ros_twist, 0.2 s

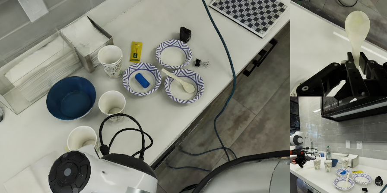R 386 298 68, 0 -1 -100, -56 83 -1, 12. Camera 277 239 759, 36 -28 -89, -62 -79 0

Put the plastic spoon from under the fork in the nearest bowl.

twist: {linear: {x: 0.001, y: 0.001, z: 0.001}, angular: {x: 0.00, y: 0.00, z: 0.00}}
gripper: {position: 0.000}
